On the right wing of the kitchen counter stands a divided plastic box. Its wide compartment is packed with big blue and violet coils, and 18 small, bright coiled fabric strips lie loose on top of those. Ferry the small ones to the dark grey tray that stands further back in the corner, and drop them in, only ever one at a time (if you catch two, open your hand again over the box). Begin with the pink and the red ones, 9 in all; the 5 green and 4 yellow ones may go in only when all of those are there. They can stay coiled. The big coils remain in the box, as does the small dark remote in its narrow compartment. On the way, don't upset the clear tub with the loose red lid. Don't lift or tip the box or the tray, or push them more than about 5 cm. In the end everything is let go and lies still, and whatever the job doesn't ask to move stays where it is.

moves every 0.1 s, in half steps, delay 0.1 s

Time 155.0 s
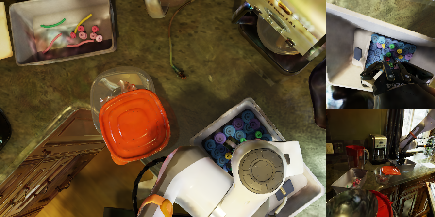C581 R513744237500600500420500560024e454607162

R502508499500500500477
R502508499500500500487
R501508497498500501487
R501508497500500500487
R501508497
R501508497
R501508497
R501508497
R502470499
R502430499
R495396510
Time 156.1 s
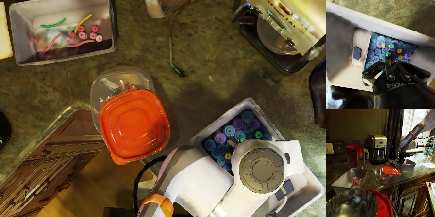C581 R513743238500600501420500560013e454607162

R487368519
R474360536
R463366548
R469406534496504499490
R481442513493506498490
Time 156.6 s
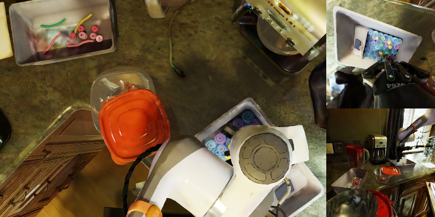C581 R511725247499600503419498559013e451605156

R493470492493506498490
R500482481493506498490
R502484480493506498490
R502484480492506496490
R501482485495504497490
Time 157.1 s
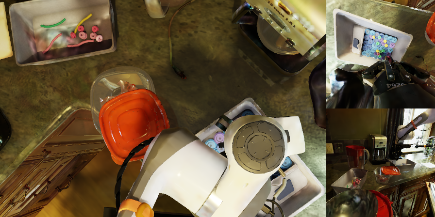C581 R509721249499600501420498559013e451605156

R499484490
R497486492
R496492495
hold
hold
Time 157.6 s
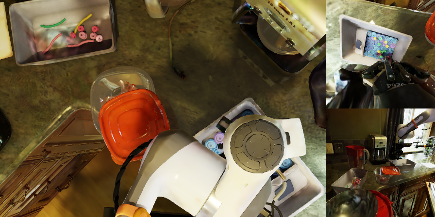C581 R509719247500600500421500561013e450605154

R497506499
R497506499
R497506499
R500504500
R500504500
hold
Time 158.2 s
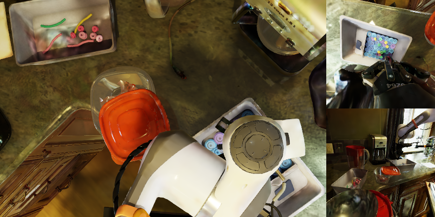C581 R509719247500600499421500561013e450605154

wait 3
R479492520
R454482534
R442476542
R430476551
R427478554
R425482554
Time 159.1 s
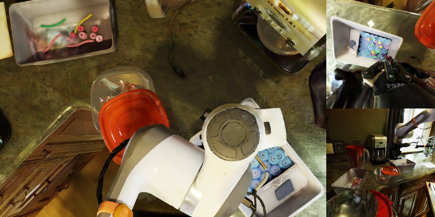C581 R500718253500600500420500560013e449605154

R422486556
R422490556
R422494558
R423498559
R424500563
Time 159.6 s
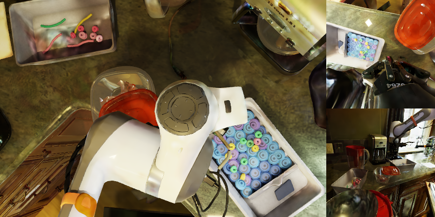C581 R485716262501600502420499560013e446605156

R424502563
R423502566
R423504566
R421504566
R421504566494502502490
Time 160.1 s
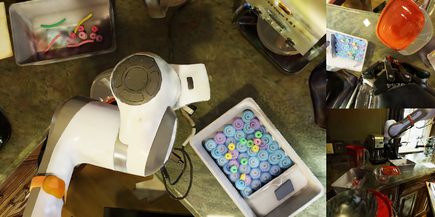C581 R470715272501600502420500559013e444606161

R419502567494502502490
R419502567495504504490
R419502567495504504490
R419504567495504504490
R419504567494502502490
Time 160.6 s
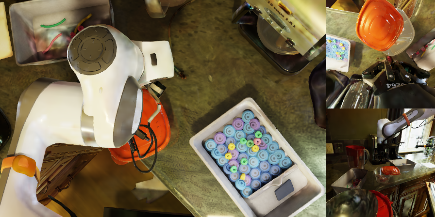C581 R454715282501600502420500560013e442608168

R418506570
R418506570
R420506569
R420506569
R420506569
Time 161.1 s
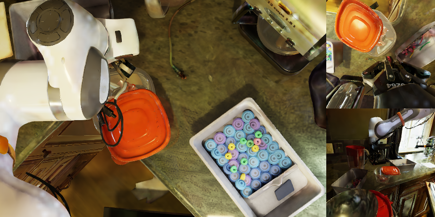C581 R439715292501600502420499560013e439612177

R420506571
R420506571
R420506571
R420506571
R420512571
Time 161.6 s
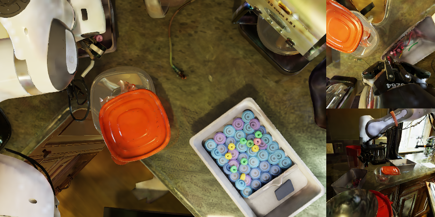C581 R423715303500600502420499559013e435618186

R420518571
R420524571
R427542566
R434558562
R443568557
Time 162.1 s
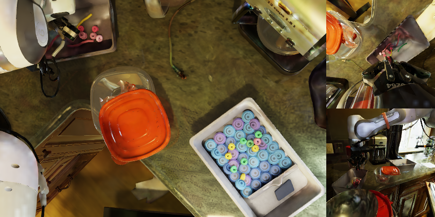C581 R409718312501600501420500559013e430626195

R462556544
R477554533
R487548523
R492546520
R491542518
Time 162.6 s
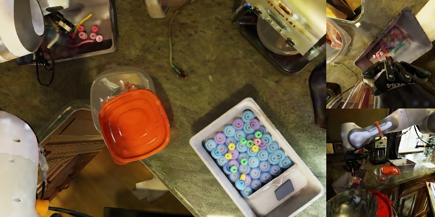C581 R403728317501600500420501559013e427635202

R489538518
R489534518
R490532520
R490526520
R492526520503502503523
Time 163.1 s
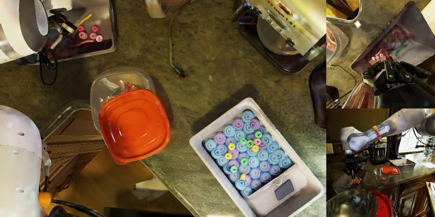C581 R402733317502600499420502559013e427637204

R492526520503502503523
R491526518503502503522
R492522515501502504514
R494516513501502502505
R494512513
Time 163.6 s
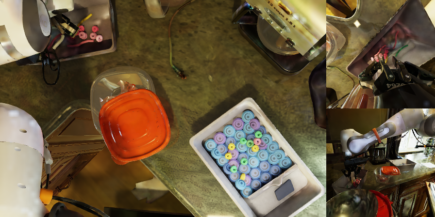C581 R402736318501600499420502559036e427639205

R494510513
R494510515
R494510513
R497508511
R499504509
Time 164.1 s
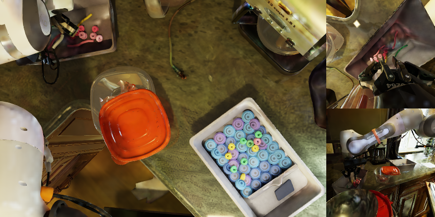C581 R401737319501600499420501560036e426640206

R502500506
hold
hold
hold
R499500496
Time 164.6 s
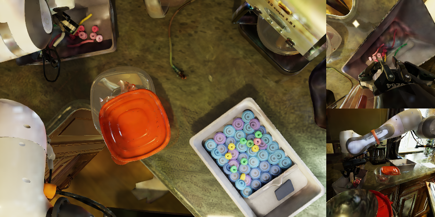C581 R401738320500600500420500560036e427641207

R498500494
R501500496
R501500496
R503500495
R501500496
R506464492500500500490
R509428491500500500490
R530394477500500500492
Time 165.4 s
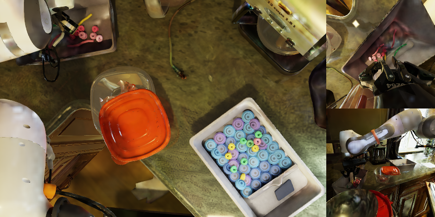C581 R401737320500600500420500560033e427641207

R548370461
R566388446498496501500
R578420432496494499500
R583452420494492500500
R583478413494492500500
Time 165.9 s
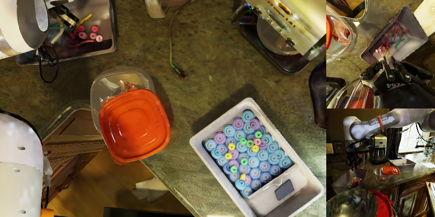C581 R410718318501600502421499561025e431631200

R583490413494492502500
R583494415497492503500
R583496420501492504500
R581496420501492504500
R579496421502492506500
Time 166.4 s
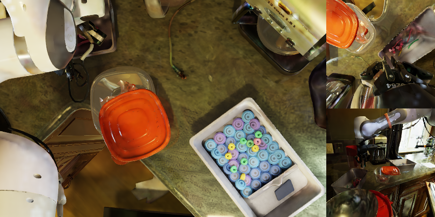C581 R427717307502600499419503559025e436622191

R577494422502492506500
R575494422502494506500
R575494422504494507500
R574494425504494507500
R574494425504494507500
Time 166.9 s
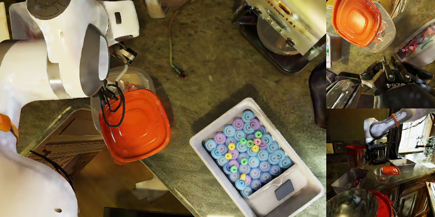C581 R443717296503600498418504557025e440615182

R574494425504494507500
R573496427504494507500
R573496427504494507500
R571496428504494507500
R571496430504494507500
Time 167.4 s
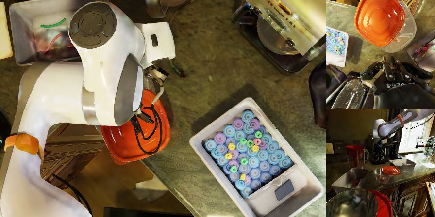C581 R459717285503600498417504555025e443611174

R570494430504494507500
R570494432506494506500
R570494432506494506500
R570496432506494506500
R569496435506494506500
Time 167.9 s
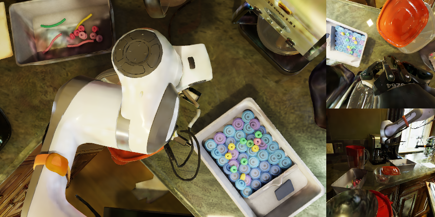C581 R475716275503600497415504553025e446608167

R569496435506492506500
R570496437506492506500
R570496437506494506500
R570496437506494506500
R570496439506494506500
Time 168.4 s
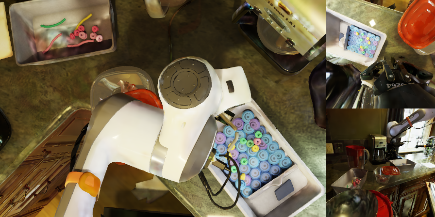C581 R490716264502600497414504551025e448606162

R568496439508494506500
R569496441508494504500
R569498441508494504500
R569498441508494504500
R569506441508492504500
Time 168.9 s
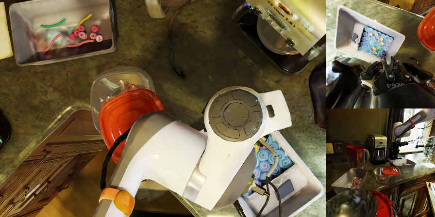C581 R506716254502600497413503549025e450606158

R566510444508494504500
R558514451508494504500
R544512460508494504500
R531520473508496504500
R520526483508496504500
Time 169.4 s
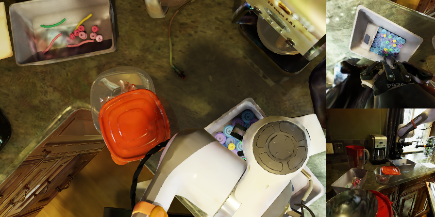C581 R519718244502600497412503548025e452606156

R513530487506496504500
R512530492506498504500
R513526494506498504500
R513524494508498504500
R511522494507498502500
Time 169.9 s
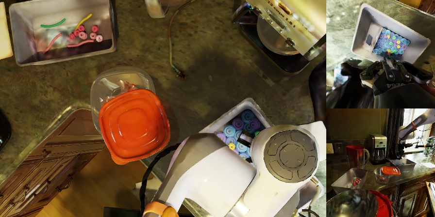C581 R522722242501600497412503547025e453606157

R511520494507498502500
R509520495507498502500
R507514496506498504500
R505510496506498504500
R502508499508498504500
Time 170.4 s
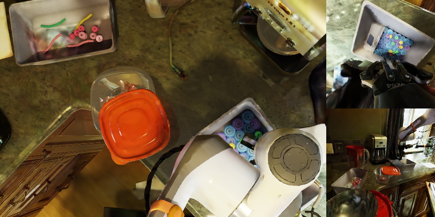C581 R523724241501600497412503547025e454606159

R503504501507498502500
R501504502507498502500
R500504500505498503500
R499504498
hold
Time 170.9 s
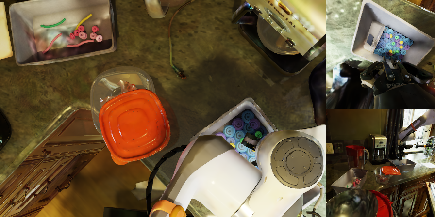C581 R524725241501600498411501546025e454606159

hold
hold
hold
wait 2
R503526491
R506554481
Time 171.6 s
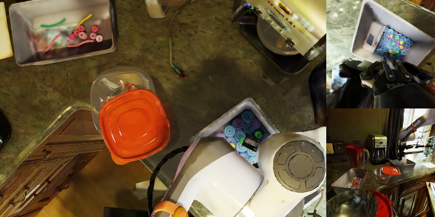C581 R524726240500600499411500546025e454606159

R510572473
R511582475
R509582484
R506564494
R506550498
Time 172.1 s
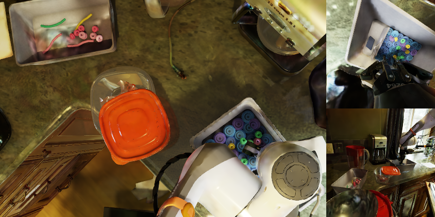C581 R524737237500600500411500546025e456608162

R505532503
R505520503
R496512506
R487506511
R479506513
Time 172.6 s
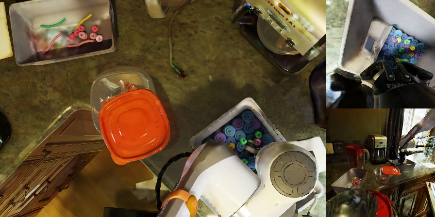C581 R524742236500600500411500546025e457609165

R472504516
R470504516
R469502515
R469500515
R468498513
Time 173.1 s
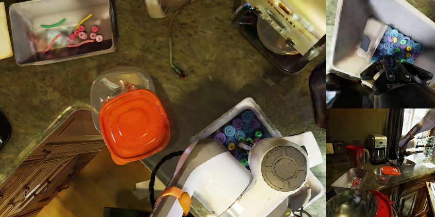C581 R521743238500600500410500544025e456609166

R469498515500506500500
R470496516502506499500
R477496512
R483494512
R492494513
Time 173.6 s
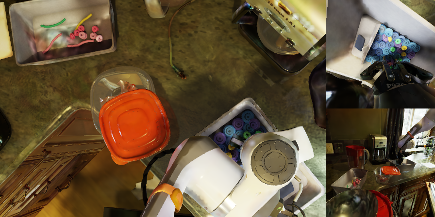C581 R517744241500600500410500544025e456609166

R494494515
R500494519
R503494522
R504494524
R503496520
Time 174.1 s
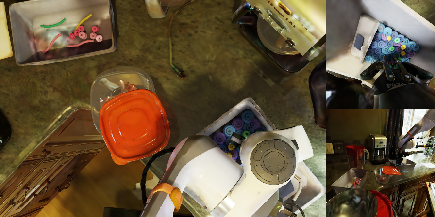C581 R517743242500600501410500544025e456609166

R501500516
R501502515
R501502515
R501502515
R499502511
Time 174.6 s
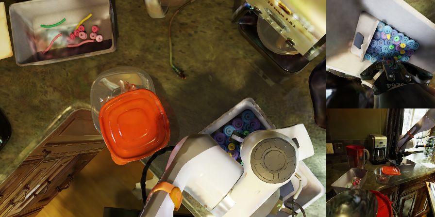C581 R517742243500600502411500545025e456609167

R500504506
hold
hold
R499498496
R499496496
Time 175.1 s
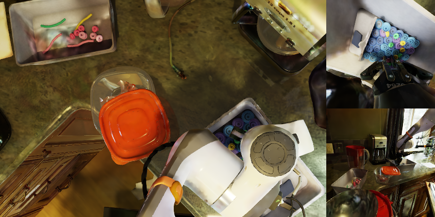C581 R518743245500600501411500546025e456610168

R499496496
R499498496
R499498496
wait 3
R499504496
R499512496
R499512496
R499512496
R499512496500500500474
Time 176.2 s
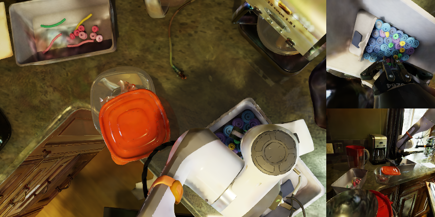C581 R517743245500600500411500546025e456610168

R499510498500500500474
R499510498500500500478
R497510499500498500484
R497510499500498500484
R497510499500498500485
R497510499
R497510499
R497510499
R497510499
R497472499
R497436499
R489402504
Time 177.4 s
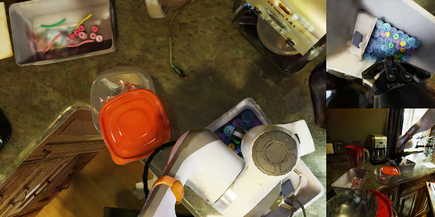C581 R518743244500600500412500547015e456610168

R482368510
R467352522
R455352530
R466390520
R482426508
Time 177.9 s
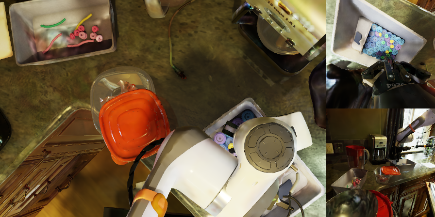C581 R512727248499600501411498545015e452607160

R499458496
R508472493497504497490
R510474492497504497490
R510474492497502497490
R509474495
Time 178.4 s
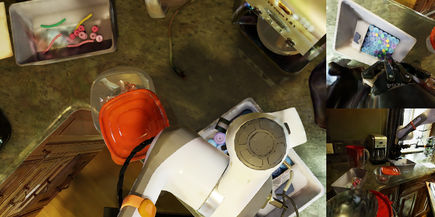C581 R510722249499600501411499546015e451606157

R508478497
R504484499
R499494498
hold
R498504501
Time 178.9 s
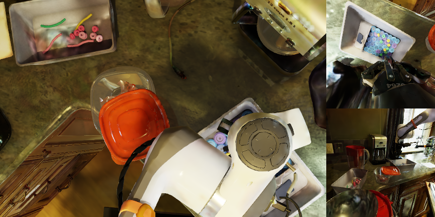C581 R511719248500600500411500546015e451605156

R498504501
R498504501
R500504500
R500504500
R500504500
R500504500
R500504500
R475494515
R453484528
R451482529
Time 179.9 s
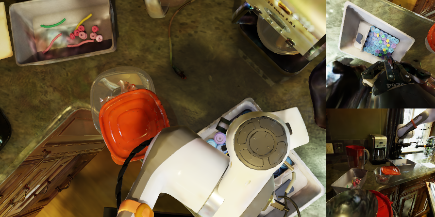C581 R510719249500600500411500546015e450605156

R439480537
R434478541
R425478548
R420480552
R418484552
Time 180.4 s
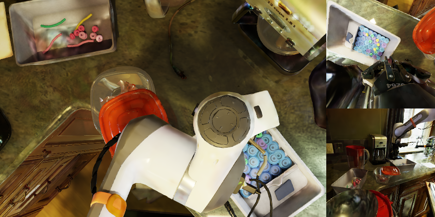C581 R497718257500600500411500546015e448605157

R420488552
R421490554
R423492555
R422496558
R423498559
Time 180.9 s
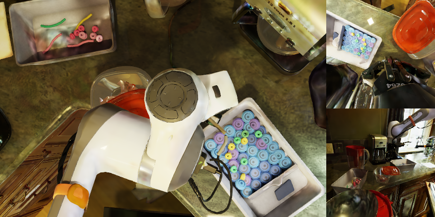C581 R480716265500600501411499546015e446605158

R423498561
R423498561
R422498564
R422500564
R420500565
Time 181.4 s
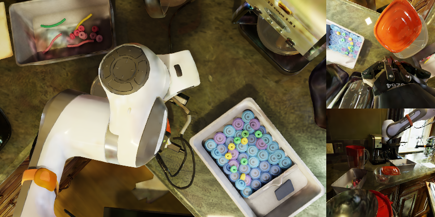C581 R465716275500600501411500546015e444607163

R420500565
R420500565
R420498565
R420500565
R420500565
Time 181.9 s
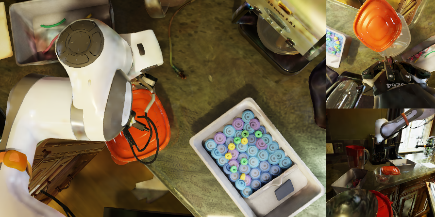C581 R449716284500600501411500546015e441609170

R421500566
R421500566
R419500567
R419500567
R417500568
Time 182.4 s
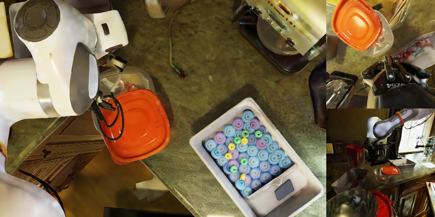C581 R433716293500600501411500546015e438613178

R418502570
R418502570
R418508570
R418516570
R420522569
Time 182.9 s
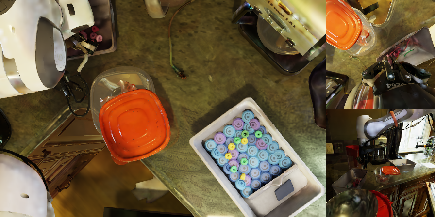C581 R417716303500600501411500546015e434619187

R429542564
R437558557
R448564551
R463552542
R474546536
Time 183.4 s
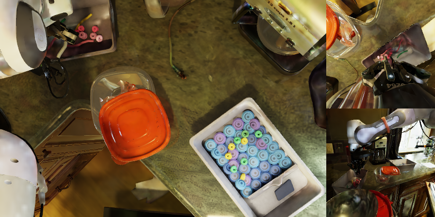C581 R405725310501600499411501546015e430627196

R483540531
R488536527
R488534527
R487530525
R487526525
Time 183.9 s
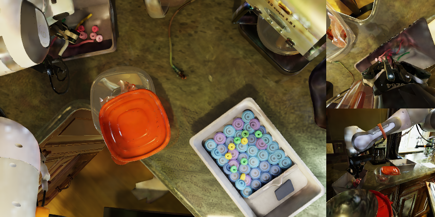C581 R404732311501600498411502546015e428631200

R489520525
R489520525505502503521
R489520525505502503521
R489518523505500503521
R491514522505500503512
